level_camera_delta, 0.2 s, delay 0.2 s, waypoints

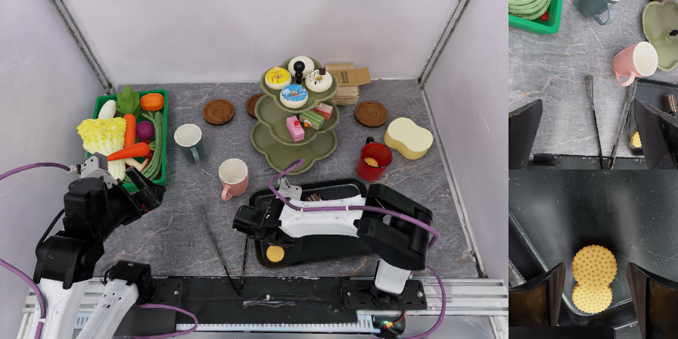R 34 907 319, 16 87 47, 96 -4 -26, 64. L -288 709 347, 9 55 83, 87 -45 20, 92. Camera 940, -4 86 50, 100 5 0

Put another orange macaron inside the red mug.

R497516501500500503501 L500500500500500500500
